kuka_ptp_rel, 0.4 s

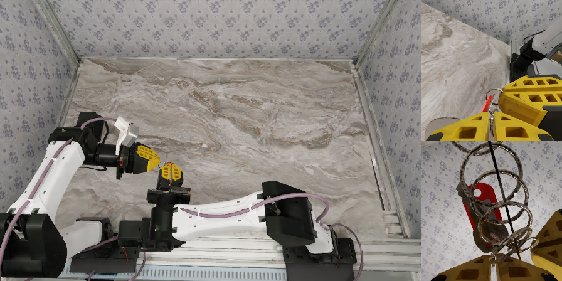R joints 92 118 95 -61 84 -80, 154 102 230, 99 4 -10, -1 96 26, 3. L joints -1 66 47 -68 77 62, 170 139 236, 2 -97 -23, -91 -11 41, 1. Camera -163 -17 925, 50 3 -87, 3 -100 -1

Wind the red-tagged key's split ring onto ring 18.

R: PTP_REL {A1 -0.04, A2 0.30, A3 0.77, A4 -0.16, A5 0.00, A6 -0.21}
R: GRIP(0.0)
L: GRIP(0.0)
